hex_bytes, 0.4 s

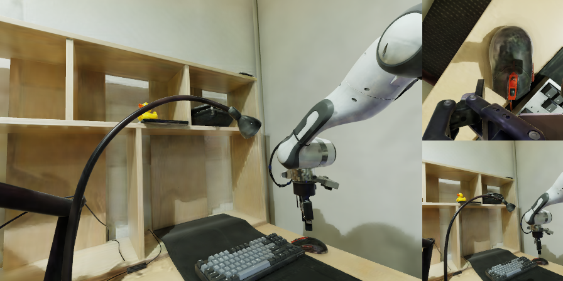R 345 286 714, 0 100 -2, -34 -2 -94, 87. Camera 370, 0 -7 100, 100 5 0

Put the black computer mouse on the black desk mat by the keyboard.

7F77FF9F6800800800007
